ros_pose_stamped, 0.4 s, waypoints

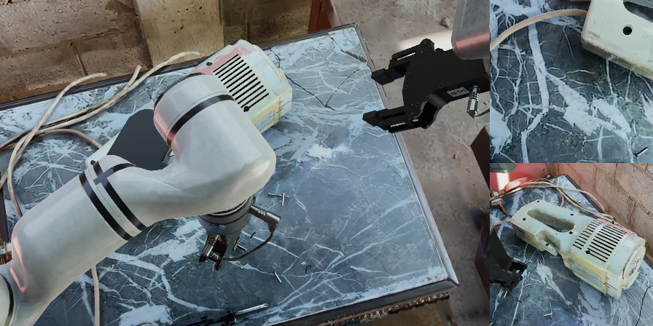R 403 -204 152, 31 53 -79, 87 -49 1, 45. L 330 -19 19, 2 -3 -100, 74 -67 4, 3. Camera 119 21 790, 36 -10 -93, -26 -96 0
right_pose: {position: {x: 0.4027, y: -0.2044, z: 0.1521}, orientation: {x: -0.817, y: -0.478, z: -0.281, w: 0.161}}
right_gripper: {position: 0.0454}
left_pose: {position: {x: 0.3302, y: -0.0190, z: 0.0192}, orientation: {x: 0.914, y: 0.405, z: 0.004, w: 0.021}}
left_gripper: {position: 0.0031}

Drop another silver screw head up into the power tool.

right_pose: {position: {x: 0.4025, y: -0.2042, z: 0.1521}, orientation: {x: -0.817, y: -0.478, z: -0.281, w: 0.161}}
right_gripper: {position: 0.0459}
left_pose: {position: {x: 0.3561, y: -0.0083, z: 0.0518}, orientation: {x: 0.962, y: 0.229, z: 0.044, w: 0.142}}
left_gripper: {position: 0.0000}
